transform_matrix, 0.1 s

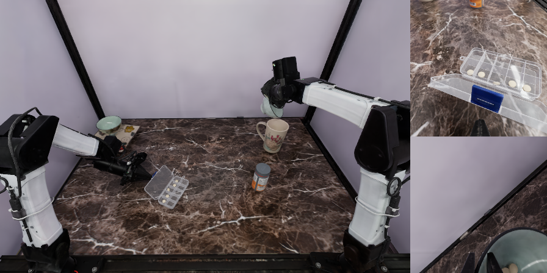R 547 -266 265, 86 -4 -51, -39 -70 -60, 14. L 298 217 47, -4 -89 -46, -100 4 2, 0. Camera -176 -1 655, 76 0 -65, 0 -100 -1
right matrix: 0.327 -0.389 0.861 0.547 -0.716 -0.696 -0.043 -0.266 0.616 -0.603 -0.506 0.265; gripper: 0.014
left matrix: -0.002 -0.999 -0.042 0.298 -0.463 0.038 -0.886 0.217 0.887 0.018 -0.462 0.047; gripper: 0.000

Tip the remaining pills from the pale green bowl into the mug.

right matrix: 0.178 -0.365 0.914 0.554 -0.816 -0.573 -0.070 -0.271 0.549 -0.734 -0.400 0.267; gripper: 0.000
left matrix: -0.001 -0.999 -0.042 0.298 -0.462 0.038 -0.886 0.217 0.887 0.019 -0.462 0.047
